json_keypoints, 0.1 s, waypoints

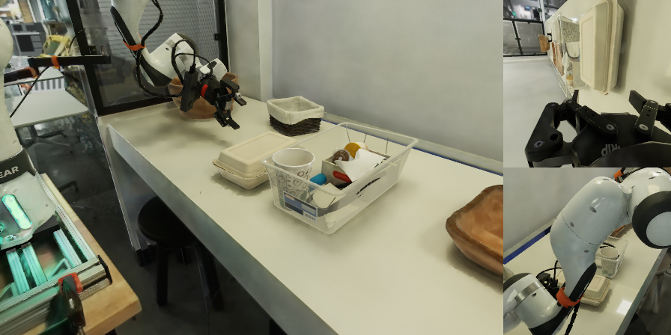R 596 11 109, 5 -90 -43, 0 43 -90, 88. Camera 19 -694 407, 58 67 -46, 74 -67 -5
{"arm": {"points": [590.1, 119.5, 160.5, 596.4, -12.0, 157.8, 596.3, 34.7, 59.9]}}

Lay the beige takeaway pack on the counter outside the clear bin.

{"arm": {"points": [584.9, 118.4, 159.3, 590.9, -13.0, 156.2, 588.3, 33.2, 59.2]}}
